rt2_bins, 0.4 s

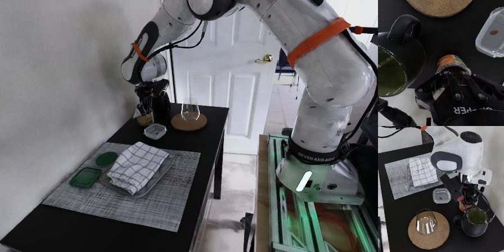R 670 -239 45, 8 1 -100, -9 100 0, 10. Camera 170 510 521, 29 -79 -54, -95 -31 -5

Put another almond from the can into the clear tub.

0 128 127 129 127 128 128 254
